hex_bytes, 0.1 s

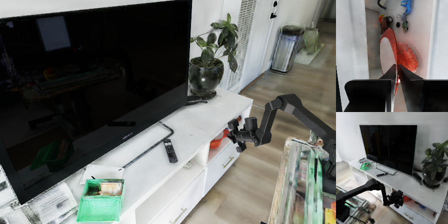R 364 818 1050, -51 48 71, 38 87 -32, 3. Camera 944, 1 54 84, 100 -2 0

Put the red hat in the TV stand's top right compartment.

7FC80A81B81C7F87F6FFF
